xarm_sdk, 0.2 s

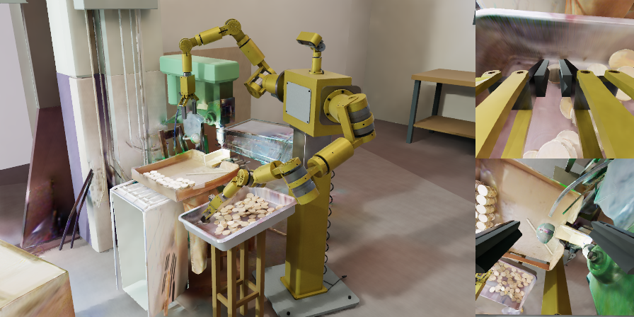R 441 -453 906, -1 -2 -100, -69 -72 2, 91. L 500 56 569, 24 -63 -74, -88 -46 10, 14. Camera 926 1687 1468, -31 -89 -34, -94 33 0
right.set_servo_cartesian([440.7, -453.0, 905.5, 178.9, -0.2, -44.0])
right.set_gripper_position(850)
left.set_servo_cartesian([500.0, 55.7, 569.3, 172.4, -41.4, -57.7])
left.set_gripper_position(134)

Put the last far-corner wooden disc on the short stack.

right.set_servo_cartesian([439.8, -455.0, 905.5, 178.8, -0.2, -44.0])
left.set_servo_cartesian([499.3, 54.0, 569.3, 172.4, -41.4, -57.7])
left.set_gripper_position(495)
